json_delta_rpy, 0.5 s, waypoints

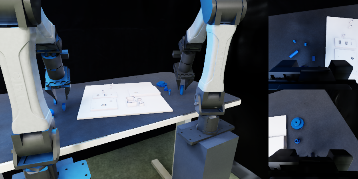R 295 -386 38, 45 -21 -87, -42 -91 0, 33. L 348 177 69, 53 -10 -84, -17 -99 0, 37. Camera -364 195 344, 85 -40 -35, -43 -90 -1

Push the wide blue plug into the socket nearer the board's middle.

{"right": {"position": {"x": -11.2, "y": 25.7, "z": 54.1}, "rotation": {"roll": -0.6, "pitch": -1.5, "yaw": 3.4}, "grip": 0.43}, "left": {"position": {"x": 0.0, "y": 0.0, "z": 0.1}, "rotation": {"roll": 0.0, "pitch": -0.1, "yaw": 0.0}, "grip": 0.49}}
